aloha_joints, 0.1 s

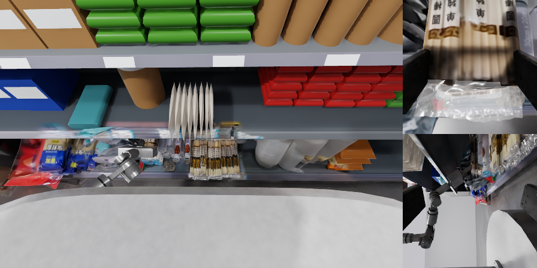R joints 107 -77 -78 16 105 96 -84, 260 -218 199, 50 87 -2, -2 -1 -100, 94. L joints -90 -84 127 -76 22 46 -49, 542 331 178, 57 -1 -82, -2 -100 0, 68. Torso joints 28. Base. Camera 62 -1 1122, 52 3 -86, 2 -100 -3
[-1.567, -1.466, 2.222, -1.333, 0.382, 0.805, -0.853, 0.72, 1.873, -1.351, -1.357, 0.277, 1.827, 1.672, -1.461, 1.00, 0.028, 0.000, 0.000, 0.000]

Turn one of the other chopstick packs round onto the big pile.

[-1.555, -1.456, 2.225, -1.389, 0.372, 0.844, -0.845, 0.50, 1.873, -1.351, -1.357, 0.277, 1.827, 1.672, -1.461, 1.00, 0.028, 0.000, 0.000, 0.000]
